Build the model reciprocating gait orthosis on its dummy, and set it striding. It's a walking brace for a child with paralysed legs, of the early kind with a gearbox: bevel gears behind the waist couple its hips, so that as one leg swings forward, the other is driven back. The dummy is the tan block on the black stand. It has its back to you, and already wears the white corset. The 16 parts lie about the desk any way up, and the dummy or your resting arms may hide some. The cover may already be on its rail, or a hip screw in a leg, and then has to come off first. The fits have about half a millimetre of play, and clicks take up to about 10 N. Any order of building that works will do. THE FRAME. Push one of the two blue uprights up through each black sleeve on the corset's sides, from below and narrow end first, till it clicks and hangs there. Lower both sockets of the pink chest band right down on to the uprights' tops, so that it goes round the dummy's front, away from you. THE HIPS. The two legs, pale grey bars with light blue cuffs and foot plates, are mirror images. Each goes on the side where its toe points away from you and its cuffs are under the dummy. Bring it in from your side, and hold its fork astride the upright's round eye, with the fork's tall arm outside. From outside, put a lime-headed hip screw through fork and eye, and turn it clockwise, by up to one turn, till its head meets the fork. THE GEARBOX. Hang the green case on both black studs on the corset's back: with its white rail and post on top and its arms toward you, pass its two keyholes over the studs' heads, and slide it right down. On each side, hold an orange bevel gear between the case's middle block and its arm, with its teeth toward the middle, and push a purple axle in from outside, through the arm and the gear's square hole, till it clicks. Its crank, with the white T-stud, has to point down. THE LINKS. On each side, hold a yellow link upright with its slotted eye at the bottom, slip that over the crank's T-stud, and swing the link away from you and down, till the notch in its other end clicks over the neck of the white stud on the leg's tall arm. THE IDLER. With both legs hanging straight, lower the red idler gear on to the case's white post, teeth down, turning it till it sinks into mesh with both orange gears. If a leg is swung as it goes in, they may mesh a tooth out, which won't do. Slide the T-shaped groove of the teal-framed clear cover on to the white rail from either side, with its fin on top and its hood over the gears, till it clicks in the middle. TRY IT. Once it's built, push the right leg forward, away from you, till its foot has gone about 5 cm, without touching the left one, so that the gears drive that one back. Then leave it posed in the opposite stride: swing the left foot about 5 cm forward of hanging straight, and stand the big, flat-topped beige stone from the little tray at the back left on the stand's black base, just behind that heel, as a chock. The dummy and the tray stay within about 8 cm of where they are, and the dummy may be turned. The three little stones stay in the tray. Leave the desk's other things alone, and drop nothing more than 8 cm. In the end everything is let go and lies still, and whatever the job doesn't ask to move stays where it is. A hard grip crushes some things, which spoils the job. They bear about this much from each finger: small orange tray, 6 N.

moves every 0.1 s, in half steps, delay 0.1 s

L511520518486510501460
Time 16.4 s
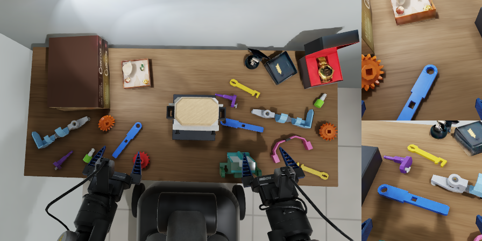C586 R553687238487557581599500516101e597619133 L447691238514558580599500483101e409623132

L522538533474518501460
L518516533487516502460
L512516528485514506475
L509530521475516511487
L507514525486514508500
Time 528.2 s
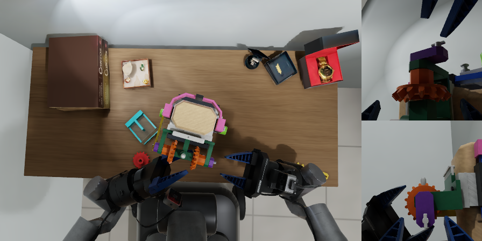C586 R520656231416451522526499597039e588645169 L499652234584460538515583554074e415646158

L489504499
L489506499
L490506497
L490504497
L489504499
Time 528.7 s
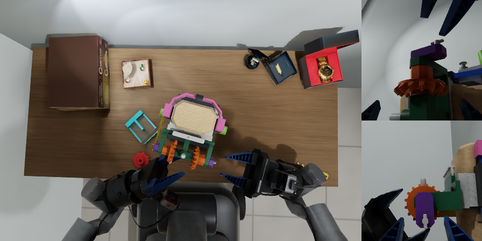C586 R520656231416451522526499597039e588645169 L497653233584460538515583554074e414645157

L491506500
L494504499
hold
hold
hold
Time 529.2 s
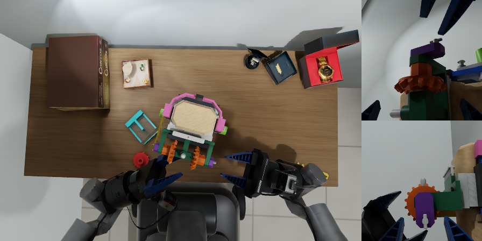C586 R520656231416451522526499597039e588645169 L495654233584460538515583554074e414645157

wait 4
R498502499e501500498
R496506491506500494500e504498498
R492512482513498485500e509494496
R491520472522496478500e513492494
R492528466529496473500e516490495
R493536459535494467500e520486493
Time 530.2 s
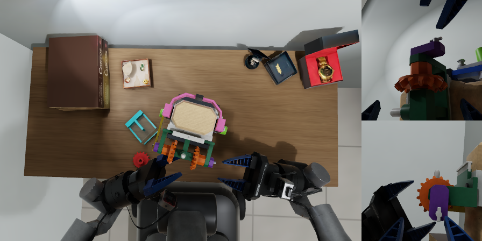C586 R519659226409461513522480595039e591643168 L495654233584460538515583554074e414645157

R496544454541490464500e525484493
R503552451548488460500e526480494
R511562449552486456500e528478491
R522570448558480455500e529476489
R537576452561476454500e530474492
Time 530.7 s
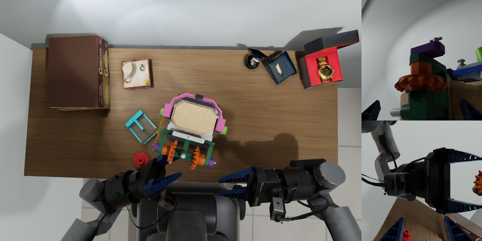C586 R520675212401498490494435575039e597638166 L495654233584460538515583554074e414645157

R550580457563472453500e532470493
R564582460565466454500e533468491
R579580471567462455500e530468492
R590576482567458455500e530466492
R602568491564452456500e529464493
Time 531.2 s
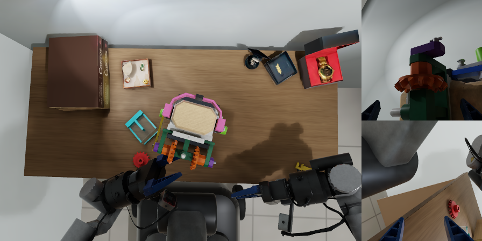C586 R538696203417550474445418515039e605631164 L495654233584460538515583554074e414645157

R611558503560448456500e528466495
R616546515557446456500e525466496
R617534525553444459500e525466496
R615522533548444460500e523466497
R609510539542446462500e520468497
